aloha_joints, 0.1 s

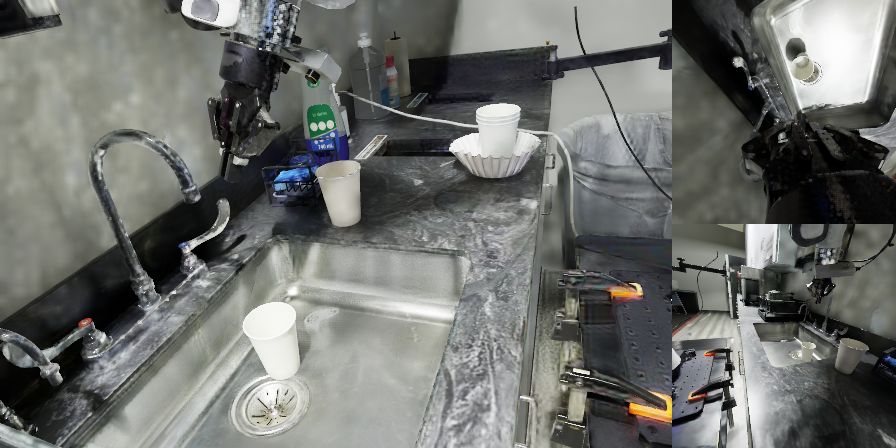R joints 19 9 -18 -120 34 144 -92, 643 57 217, 32 30 -90, -89 42 -18, 11. Camera 267 525 418, 40 -79 -47, -92 -37 -16
[0.327, 0.160, -0.311, -2.100, 0.594, 2.522, -1.605, 0.13]

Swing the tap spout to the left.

[0.238, 0.326, -0.309, -1.881, 0.680, 2.345, -1.672, 0.14]
